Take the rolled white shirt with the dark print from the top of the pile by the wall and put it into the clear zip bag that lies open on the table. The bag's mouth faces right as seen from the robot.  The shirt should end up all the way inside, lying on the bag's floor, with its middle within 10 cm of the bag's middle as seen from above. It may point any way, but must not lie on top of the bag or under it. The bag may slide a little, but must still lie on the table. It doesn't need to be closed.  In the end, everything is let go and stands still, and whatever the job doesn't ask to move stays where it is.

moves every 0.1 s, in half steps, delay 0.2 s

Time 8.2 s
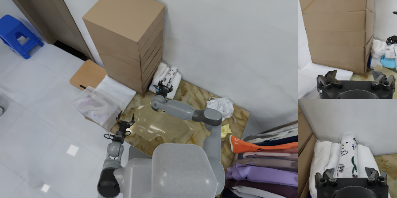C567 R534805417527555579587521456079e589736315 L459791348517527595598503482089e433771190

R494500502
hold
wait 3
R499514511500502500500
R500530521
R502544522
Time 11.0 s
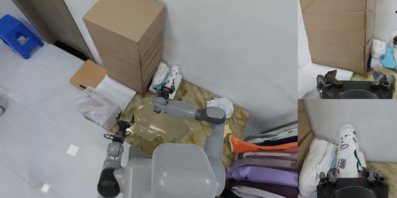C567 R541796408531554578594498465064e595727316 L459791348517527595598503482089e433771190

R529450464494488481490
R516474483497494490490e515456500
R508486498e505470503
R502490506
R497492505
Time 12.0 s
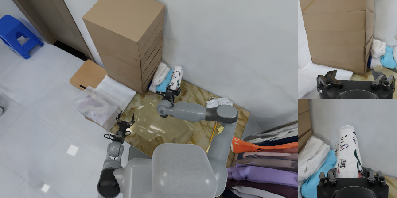C567 R547787400531554578595483474064e604715314 L459791348517527595598503482089e433771190

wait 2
R509498495496492501490
R517496489490484503490
R542492481484478503490
R554488478482474503490e596446438
R563484475483472505490e601444424
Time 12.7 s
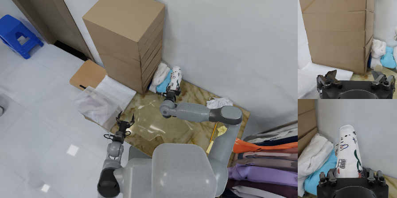C567 R547786398520560578598483487064e612712309 L459791348517527595598503482089e433771190

R567482474482472503490
R571484473482472503490
R569484473484472503490
R575484471484472503490
R575484471484472503490
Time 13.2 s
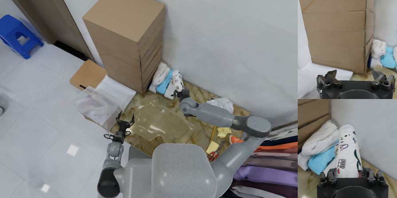C567 R558784391496573569597487520064e632702291 L459791348517527595598503482089e433771190

R579484470484474503490
R578486468484472503490
R578488466487472504490e530474426
R581488463487474504490e520452440
R560488478492486500490
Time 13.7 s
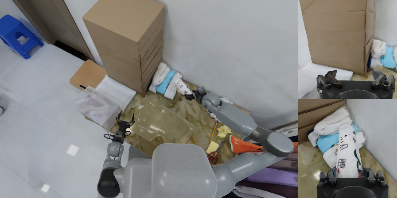C567 R572783381475582552586494551064e643697272 L459791348517527595598503482089e433771190

R557486481492488500490
R550492464488478503490
R557496473490484503490
R556496471491484505490
R555498459489480505490e503482476
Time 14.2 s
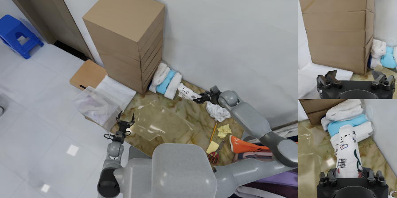C567 R585782372465586538575502566064e646691262 L459791348517527595598503482089e433771190

R559498461491484505490e502478479
R559498460491484505490
R555500454490482507490
R559504451490482507490
R539502470495490504490
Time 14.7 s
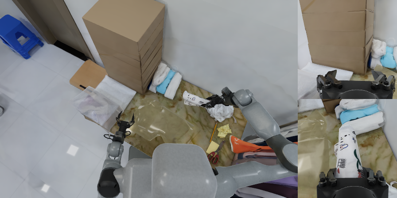C567 R597782360455587521560512579064e647689258 L459791348517527595598503482089e433771190

R536506468493492504490
R538508451490486509490e499492496
R551514445490486509490e499494496
R537508464493492504490
R531508464493492504490
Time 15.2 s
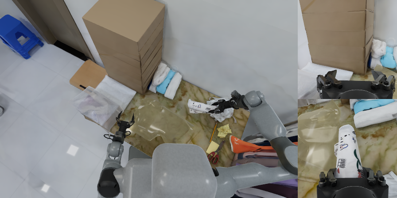C567 R607784348448585508548522585064e648689255 L459791348517527595598503482089e433771190

R533514449490486509490
R541522440488486510490
R532520459491494505490
R523520458493494506490
R521524444493488511490
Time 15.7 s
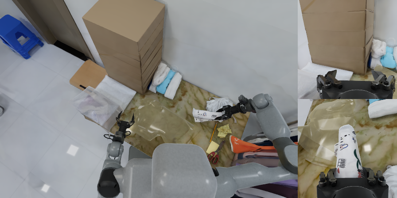C567 R615787337444582496538530587064e648689256 L459791348517527595598503482089e433771190

R528534431489486512490e496496514
R520526454492492507490e494488516
R516528456493492504490
R505526455496490507490
R506532450493492506490
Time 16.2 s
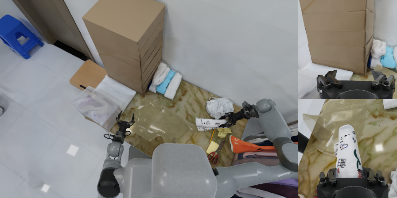C567 R619792325439578486526536590064e647689257 L459791348517527595598503482089e433771190

R505528459493494506490e495494518
R504520470495494506490e492486523
R503518476496494501490
R499514484
R497514484499498502490
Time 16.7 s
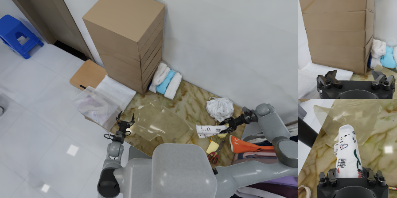C567 R620798316436574479518541590064e647689260 L459791348517527595598503482089e433771190

R496512487e494488516
R496512487499498502490e491484519
R500510487
R497510490501496502490
R497510490
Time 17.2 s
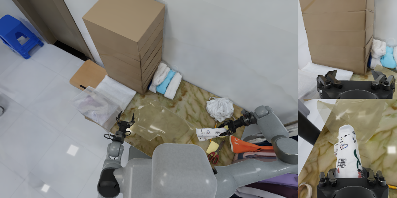C567 R619800312436573477515541590064e646688262 L459791348517527595598503482089e433771190

R498506494e494490514
Re493488512
hold
R497498505
R497500503
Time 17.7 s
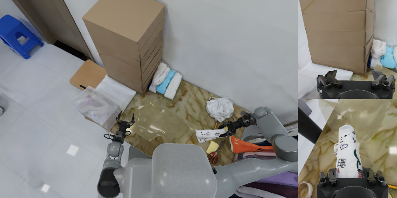C567 R619802311436573476513541590064e645687264 L459791348517527595598503482089e433771190

hold
hold
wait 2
R489512497494494500490
R477522494490488501490
R458532492488488503490
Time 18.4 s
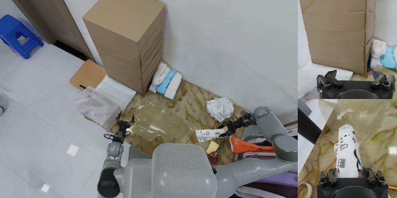C567 R618802311436572475513542590064e644687266 L459791348517527595598503482089e433771190

R445540489492494507490e477510557
R442540488493498506490e479510548
R441536484496504507490
R436534488501512510490
R436530488503514512490
